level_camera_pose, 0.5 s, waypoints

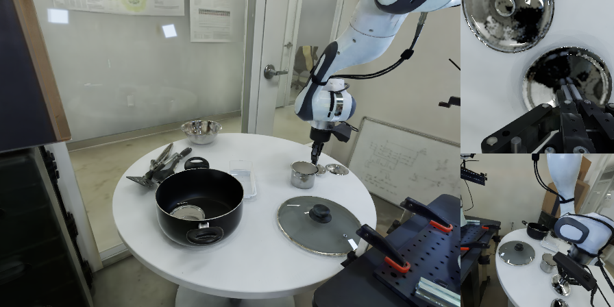R 350 489 877, -1 100 -1, -47 -1 -88, 2. Camera 515, 1 45 89, 100 -3 0
R588622469499600499453499412002

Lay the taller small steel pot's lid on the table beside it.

R588622471500600500452500412000
